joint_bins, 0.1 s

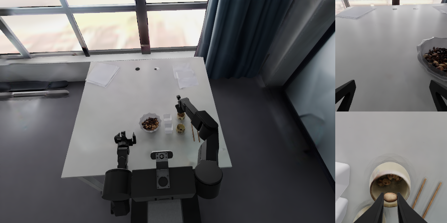R joints -65 15 74 -39 -69 -8 69, 626 -173 89, 13 2 -99, 27 -96 1, 18. L joints -6 -8 4 107 7 -2 -32, 433 254 125, 94 0 -34, -1 -100 -3, 99. Camera -176 -9 1321, 55 -3 -83, -6 -100 0

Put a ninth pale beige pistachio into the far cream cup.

128 128 128 128 128 128 128 33 128 128 128 128 128 128 128 253
